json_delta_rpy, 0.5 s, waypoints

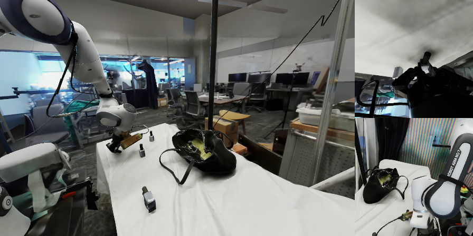R 349 337 19, -29 48 -83, -86 -51 1, 27. Camera 319 -472 435, 51 81 -30, 84 -54 -4

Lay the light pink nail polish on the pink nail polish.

{"arm": {"position": {"x": 2.5, "y": 3.4, "z": -5.1}, "rotation": {"roll": 1.1, "pitch": 0.2, "yaw": -0.3}, "grip": 0.76}}
